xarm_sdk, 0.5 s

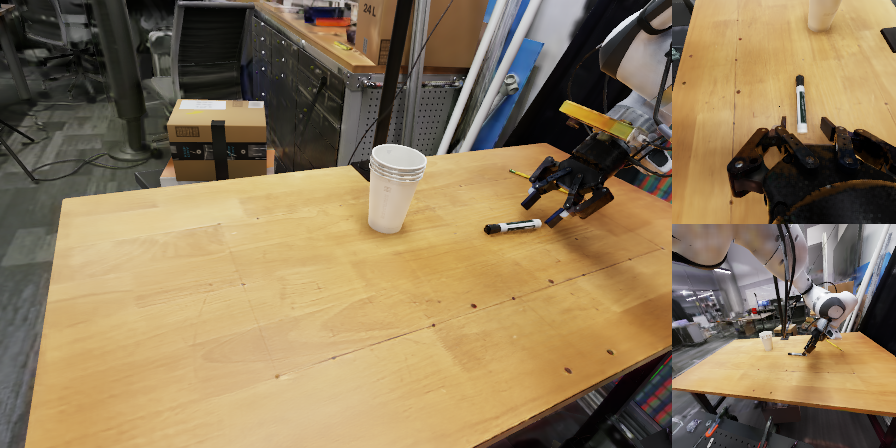R 543 -189 34, -1 61 -79, 100 -2 -3, 55. Camera 99 393 383, 76 -32 -56, -32 -94 10
arm.set_servo_cartesian([543.2, -188.6, 33.6, -177.9, -37.7, 87.8])
arm.set_gripper_position(565)

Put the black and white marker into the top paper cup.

arm.set_servo_cartesian([542.9, -183.8, 17.0, -179.4, -36.9, 89.3])
arm.set_gripper_position(563)
